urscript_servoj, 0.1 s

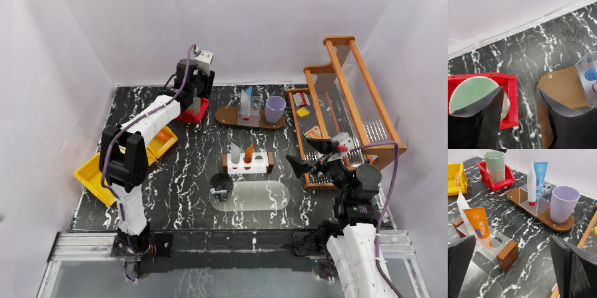R joints -6 27 15 15 -43 4, 245 -214 227, 80 60 5, 60 -80 -1, 90. L joints -21 115 97 -7 -2 3, 548 95 199, 85 -30 -43, -36 -93 -6, 36. Camera -123 11 849, 51 2 -86, 0 -100 -2
servoj([-0.1005, 0.4656, 0.2705, 0.2705, -0.7474, 0.0651]) # right
rq_move(1) # right
servoj([-0.3751, 2.0085, 1.6884, -0.1302, -0.0374, 0.0529]) # left
rq_move(152) # left

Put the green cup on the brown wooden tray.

servoj([-0.3544, 2.0364, 1.7393, -0.2142, -0.0696, 0.0886]) # left
rq_move(154) # left
